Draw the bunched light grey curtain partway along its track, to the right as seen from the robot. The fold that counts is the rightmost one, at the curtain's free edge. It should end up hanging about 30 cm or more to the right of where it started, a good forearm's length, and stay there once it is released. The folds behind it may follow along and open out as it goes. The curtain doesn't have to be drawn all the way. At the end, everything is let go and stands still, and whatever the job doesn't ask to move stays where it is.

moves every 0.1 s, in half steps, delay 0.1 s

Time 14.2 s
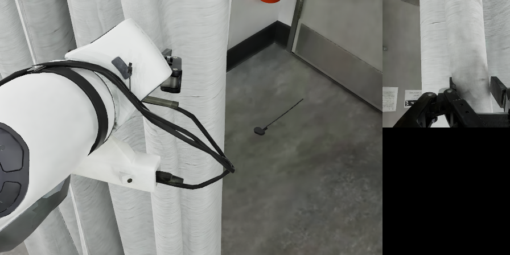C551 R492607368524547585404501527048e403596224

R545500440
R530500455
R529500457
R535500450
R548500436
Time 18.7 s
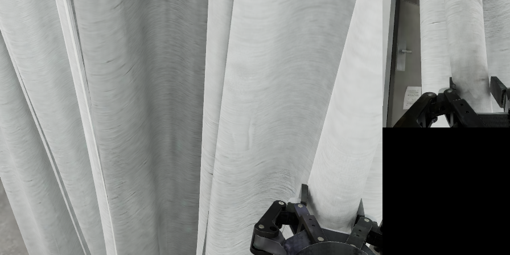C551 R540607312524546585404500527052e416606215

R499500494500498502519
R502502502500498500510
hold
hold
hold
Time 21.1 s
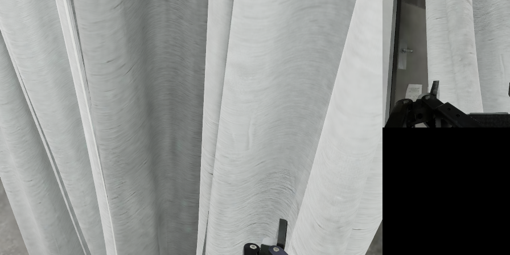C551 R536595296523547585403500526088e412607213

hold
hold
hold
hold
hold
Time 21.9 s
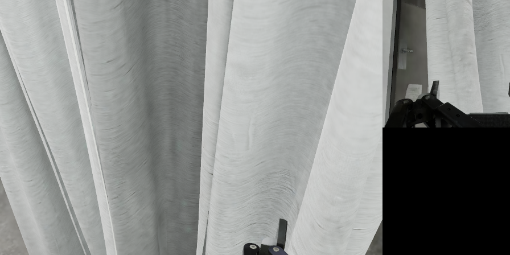C551 R536595296523547585403500526088e412607213

done
